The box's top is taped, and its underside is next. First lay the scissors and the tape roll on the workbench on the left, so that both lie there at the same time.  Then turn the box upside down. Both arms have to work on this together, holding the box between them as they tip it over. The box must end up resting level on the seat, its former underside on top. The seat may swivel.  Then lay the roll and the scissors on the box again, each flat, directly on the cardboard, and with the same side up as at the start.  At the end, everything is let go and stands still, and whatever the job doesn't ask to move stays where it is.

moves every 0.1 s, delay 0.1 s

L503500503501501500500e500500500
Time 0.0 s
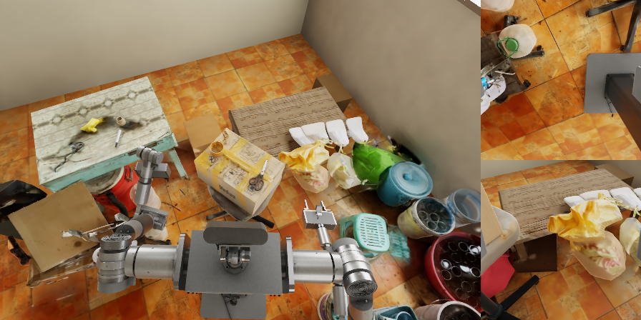C562 R608825361501540592600504497080e615795210 L398820384500600499600500498080e392797328

R498502499 L511500513505504498500e502500500
R498502499 L522501525509508496500e504500501
L533501535512512495500e506500502
R499502499 L545499542515515495500e507500503
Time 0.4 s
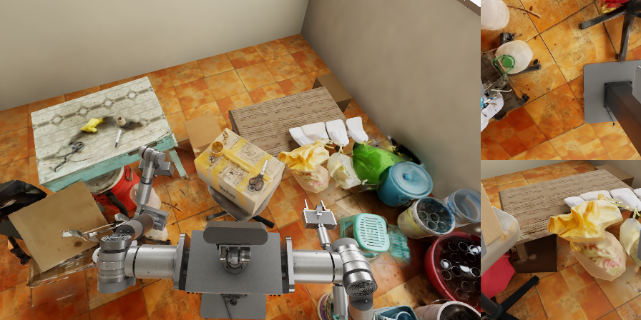C562 R608825361501540592600504497080e615795210 L407820394505599510599496487080e393797328

R499502499 L555496545517516493500e508500503
L563492545518518492500e509500503
L569488544520519492500e509500503
L574483540521519491500e509500503
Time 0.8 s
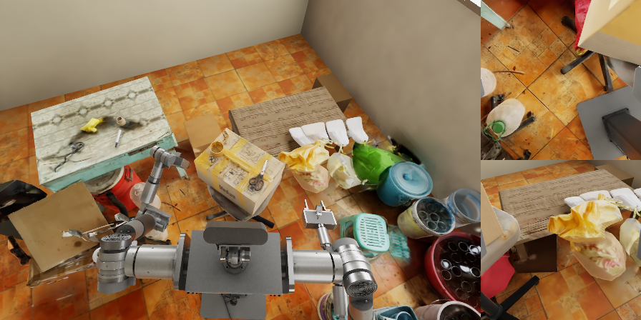C562 R608825361501540592600504497080e615795210 L433817413522592533591493460080e396797329

L575480533520518491500e510500503
L573477526519517491500e510499503
L568475519517516492500e509499503
L560475513515513493500e508499503
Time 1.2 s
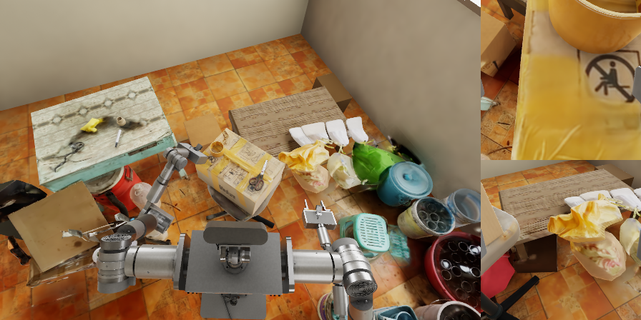C562 R608826361501540592600504497080e615795210 L463809425544576548577496437080e399796331

L550477508513511493500e507500501
L537482504510508495500e505501500
L521488502506504497500e503500500
L509493501503502498500e502501499
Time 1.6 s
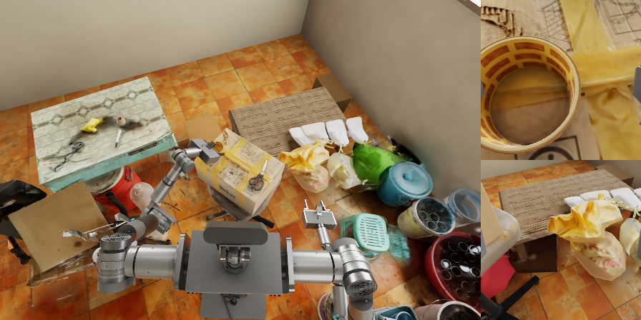C562 R608826361501540592600504497080e615795210 L479802427555566552569499428080e401796331

L502496501
L501497500
L500497500
L500497500
hold
L504503501501500500460
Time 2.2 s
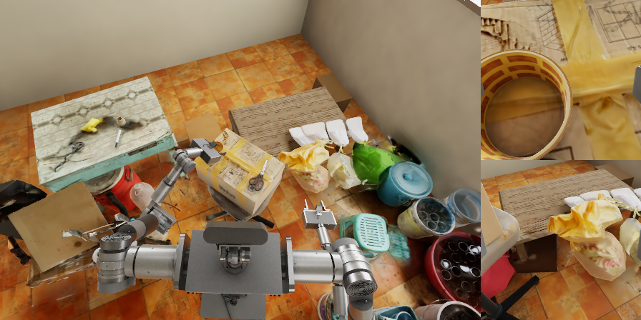C562 R608826361501540592600504497080e615795210 L480802427556565552568499427080e402796331

L507509502501499500460
L506509501500499500475
L504511499499500500491
L502513500
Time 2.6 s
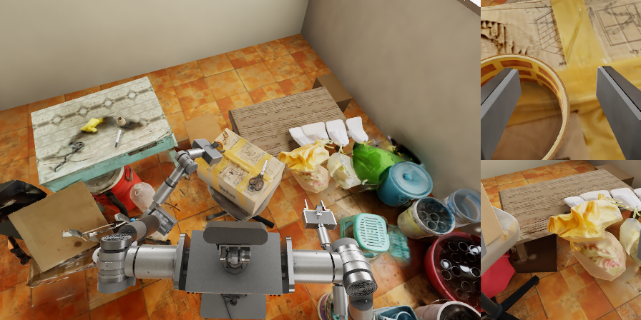C562 R608826361501540592600504497080e615795210 L482804428556564553569500428038e403797330

L501515500
L501515499
L500510499500500500463
L500504499500500500463
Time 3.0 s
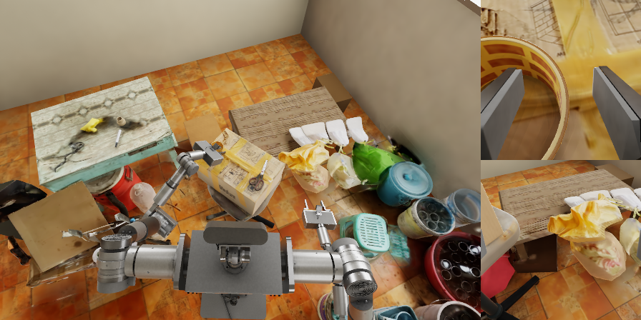C562 R608826361501540592600504497080e615795210 L483809428556564553569500428017e403799328

L500500500500500500483
Le496498502
hold
hold
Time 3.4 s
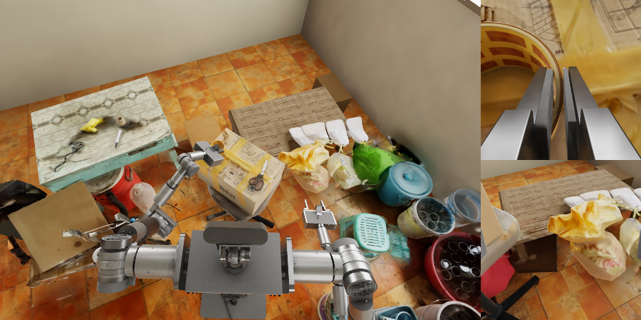C562 R608826361501540592600504497080e615795210 L483809428556564553569500428005e403799328

L500490500
L500480500
L493464508501498500496
L487452515501497500496
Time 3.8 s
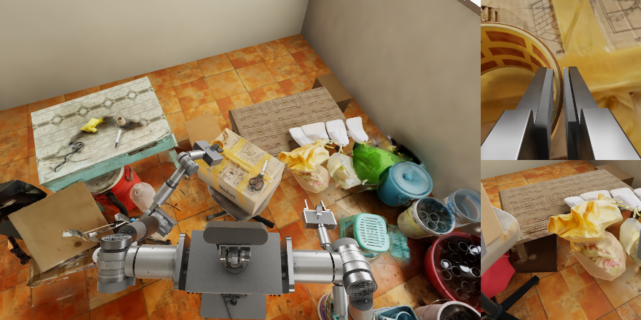C562 R608826361501540592600504497080e615795210 L481804428554566553570500428005e402797331

L492466512
L498486505
hold
hold
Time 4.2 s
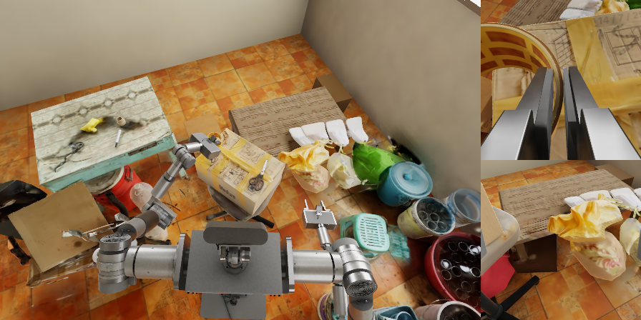C562 R608826361501540592600504497080e615795210 L479794432554564555571501429005e402792336

L495503505500498500496e498499500
L481512516499494500496e492499500
L462524529497490501496e485498501
L438536542496485501496e477496501
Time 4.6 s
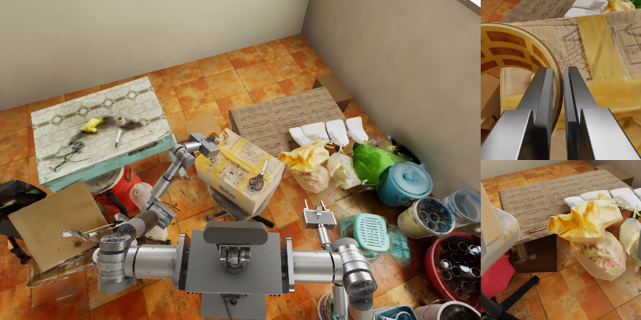C562 R608826361501540592600504497080e615795210 L472799437550565557576499435005e399792336

L415544551496480501496e471495500
L391549553496476502496e466494499
L370551550497473502496e462492498
L352551542498471502496e459490497
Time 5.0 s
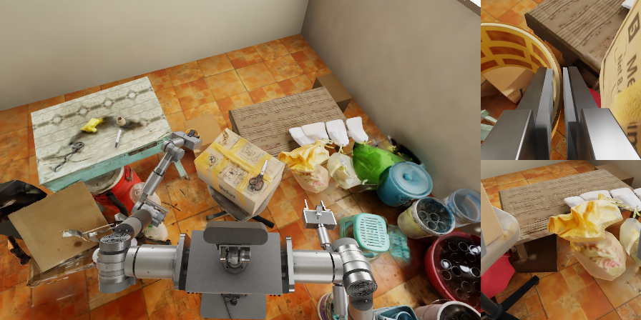C562 R608826361501540592600504497080e615795210 L431819460528569567593497464005e387790335

L337549529498471502496e458488495
L400527512499483502496e474491497
L396521504500482502496e474491496
L359526498501476501496e468487495
